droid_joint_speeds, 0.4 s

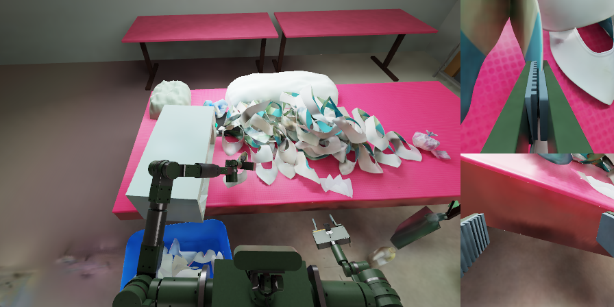R joints 71 -67 -82 -129 14 40 -7, 396 -398 11, 94 2 -34, 13 -94 31, 86. L joints -33 96 52 -84 -96 21 -82, 674 10 115, 55 -29 -79, -25 -95 18, 2. Camera -101 76 1132, 65 2 -76, 2 -100 -1

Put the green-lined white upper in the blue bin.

[0.00, 0.00, 0.00, 0.00, 0.00, 0.00, 0.00, 0.01, -0.42, -0.24, -0.20, -0.64, 0.05, 0.05, -0.48, 1.00]
